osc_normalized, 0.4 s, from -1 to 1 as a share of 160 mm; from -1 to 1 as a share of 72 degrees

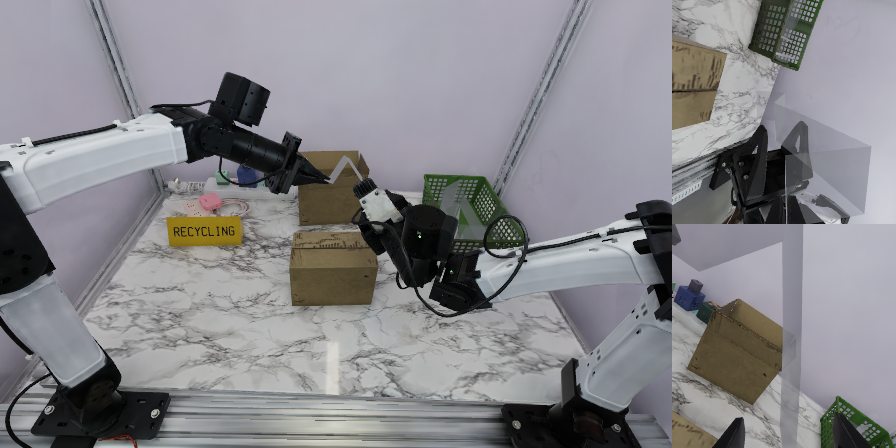R 307 -62 266, 96 27 -2, 24 -80 56, 51. L 307 46 319, 18 -88 -45, 37 -37 86, 1. Camera -207 31 640, 77 -2 -64, 1 -100 5

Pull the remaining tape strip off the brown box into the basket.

[0.003, 0.002, -0.001, 0.001, 0.000, 0.004, 1.00, 0.001, -0.001, 0.003, 0.000, -0.006, -0.001, 1.00]
